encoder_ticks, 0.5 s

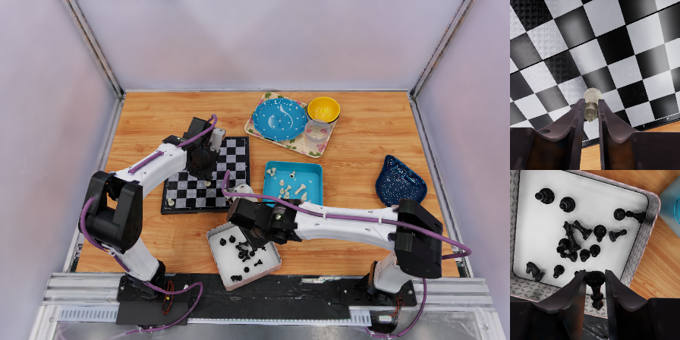R joints 73 93 68 -39 14 32, 125 31 103, 35 33 -88, 63 -78 -4, 18. L joints -21 95 64 -34 -1 0, 330 183 70, 38 -13 -92, -34 -94 -1, 12. Camera -169 11 958, 51 2 -86, 2 -100 -2
2880,3104,2816,1601,2205,2410,18,1811,3130,2772,1657,2032,2044,12

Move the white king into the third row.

2743,3179,3006,1382,2006,2614,0,1805,3122,2722,1743,2040,2054,0
